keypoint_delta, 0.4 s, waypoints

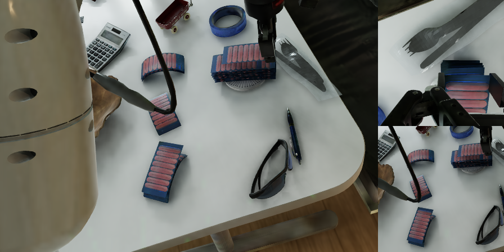R 14 643 654, 0 100 0, -14 0 -99, 56. Camera 717, -21 78 59, 97 25 0

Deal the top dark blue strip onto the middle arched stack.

R385500460536502466484499509
